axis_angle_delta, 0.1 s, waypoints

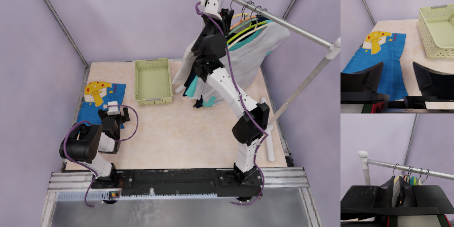R 486 -205 519, 75 -54 39, -63 -76 15, 18. L 355 314 60, 98 14 -16, 13 -99 -9, 91. Camera -145 0 937, 47 2 -88, -2 -100 -3

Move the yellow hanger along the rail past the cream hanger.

right position: 0.4 0.3 0.5; rotation: 0.29 0.52 -0.80 1.7; gripper: 1.8
left position: 0.0 0.0 0.0
